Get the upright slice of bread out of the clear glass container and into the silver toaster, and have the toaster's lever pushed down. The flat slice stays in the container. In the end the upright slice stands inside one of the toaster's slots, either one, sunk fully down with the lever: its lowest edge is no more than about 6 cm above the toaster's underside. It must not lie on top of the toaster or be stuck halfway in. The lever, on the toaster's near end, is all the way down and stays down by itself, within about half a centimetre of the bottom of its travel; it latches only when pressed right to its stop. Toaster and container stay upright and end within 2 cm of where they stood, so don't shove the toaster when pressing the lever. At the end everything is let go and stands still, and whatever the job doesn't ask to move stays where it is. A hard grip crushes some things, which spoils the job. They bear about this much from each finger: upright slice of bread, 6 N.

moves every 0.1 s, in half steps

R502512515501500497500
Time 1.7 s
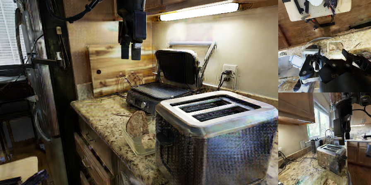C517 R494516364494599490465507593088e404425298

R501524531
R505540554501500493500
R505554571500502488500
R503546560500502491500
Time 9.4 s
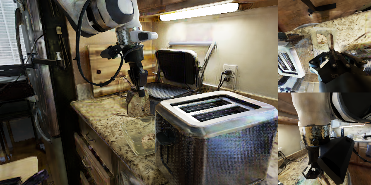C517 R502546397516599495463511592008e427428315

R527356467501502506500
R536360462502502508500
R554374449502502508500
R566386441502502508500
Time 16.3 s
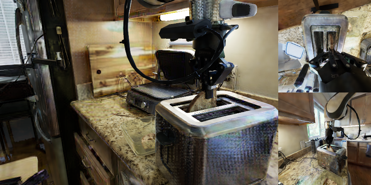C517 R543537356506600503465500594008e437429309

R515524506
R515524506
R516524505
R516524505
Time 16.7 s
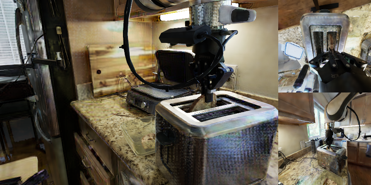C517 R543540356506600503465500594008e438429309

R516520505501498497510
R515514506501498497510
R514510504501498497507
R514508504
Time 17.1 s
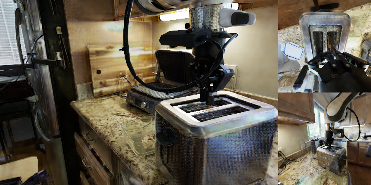C517 R544541356507600503465500594018e438430310

R514508504
R514508504
R509508504
R506504503
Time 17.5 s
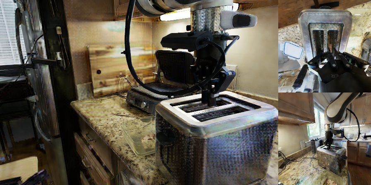C517 R545542356507600503464499593018e439430310

R504500503
R504498503
R504496503
R502496503
hold
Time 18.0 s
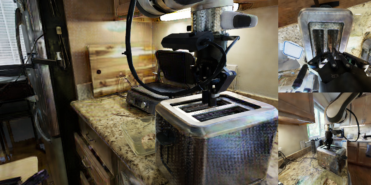C517 R545542357508600504464499593018e439430310

hold
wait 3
R499480498
R499460498
R483436491499500498500
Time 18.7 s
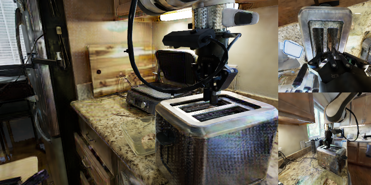C517 R547540357508600504464499593018e439430310

R466418480
R437430464501500497482
R416448451500500496482
R401470445503500496485
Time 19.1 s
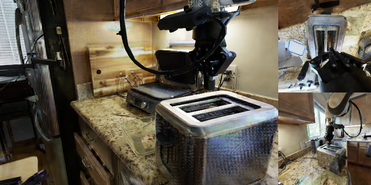C517 R542531354511599504464500593003e431427307

R389488440503498496495
R386494439
R394498445503500494500
R395500446504500491500
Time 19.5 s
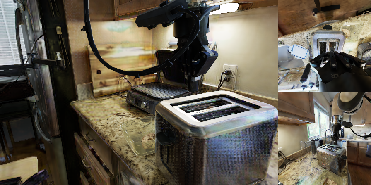C517 R530530346511599503464501593000e418425302

R395500446506500490500
R407502451506500490500
R412518453507500492500
R416534455507500492500
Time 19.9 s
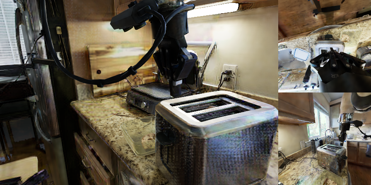C517 R519530340513599504463501593000e405425297

R433556466505500493500
R451570477503500494500
R470572487504500495500
R484570493
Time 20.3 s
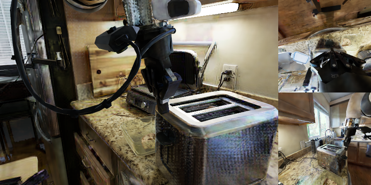C517 R513539337515599505463500593000e402426295

R491568496
R495568498
R495564498
R495560498
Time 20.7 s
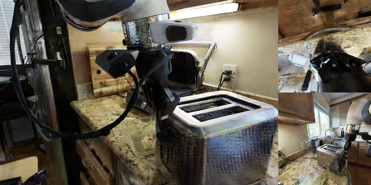C517 R512548336515599506463500593000e407425297

R495554498
R495552498
R495554498
R492556498
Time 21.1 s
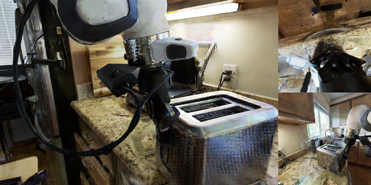C517 R513555337516599506463500593000e412425299

R492560498
R492566498
R491566496
R489562497
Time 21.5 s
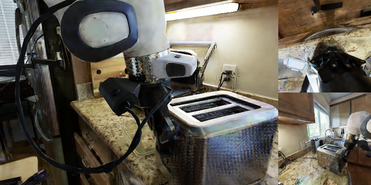C517 R513562337516599506463500593000e419425301

R489548497
R489544497
R489544497
R489540497
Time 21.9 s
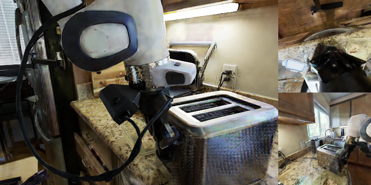C517 R513565337516598506463500593000e421425303

R489540497
R489538497
R489536497
R489532497
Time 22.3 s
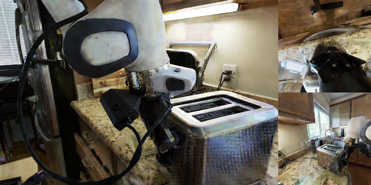C517 R513568337516598506463500593000e424426304

R489530497
R500500500
hold
R499498498
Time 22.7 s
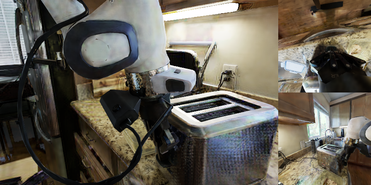C517 R513568337516598506463500593000e424426303

R497498499
R497496499
R497496499
R494470497
R491444496
R482412492500500500540
R474386489500500500540
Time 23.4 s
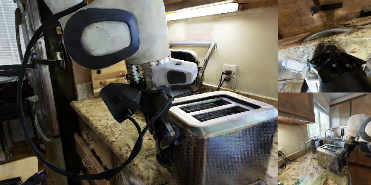C517 R513563336515599506463500593008e419425301

R460370486501500497540
R445366480501500497540
R429372475501500497540
R418380472499500498540
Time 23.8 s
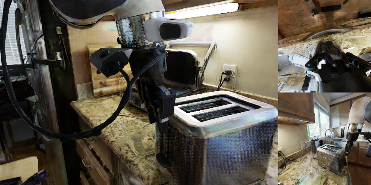C517 R509544335515599506463500593044e401426295

R430420477499500498540
R446458482499500498539
R462490485499500498530
R473506488498502501522
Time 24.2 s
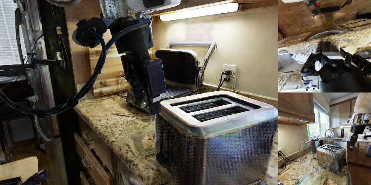C517 R504535334517598507463500593080e388429290

R478510489498502501513
R482508492
R484504493
R488500495
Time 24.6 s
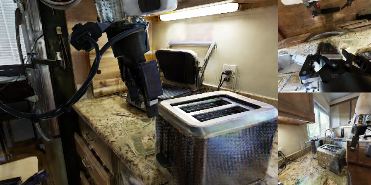C517 R502537333516599507463500593088e387430290

R493498495
R496496497
hold
hold
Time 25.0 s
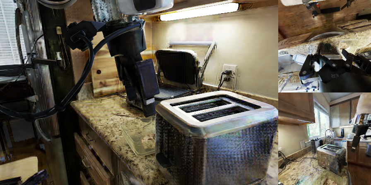C517 R501536333517598507463500593088e385431289

R503502498
R503502498
R503502498
R503502498
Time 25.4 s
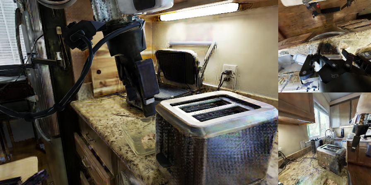C517 R501536333517598506464500593088e385431289

hold
hold
hold
hold
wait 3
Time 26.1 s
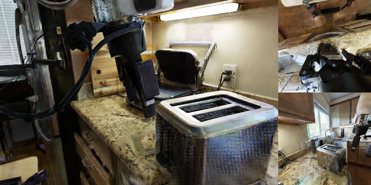C517 R501537332516598506464500593088e385431289

hold
R504498503
R504498503
R504498503
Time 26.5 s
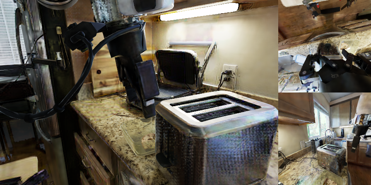C517 R501537332516598506464500593088e385430290

R503498501
hold
hold
hold
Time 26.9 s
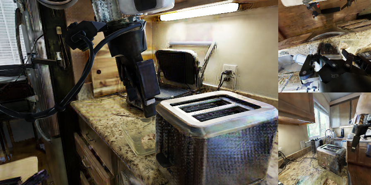C517 R501536333516598506464500593088e385430290

hold
hold
hold
hold
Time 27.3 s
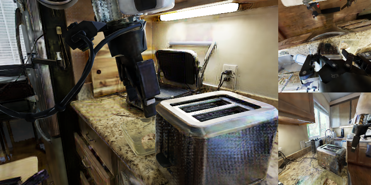C517 R501536333516598506464500593088e386430290

done
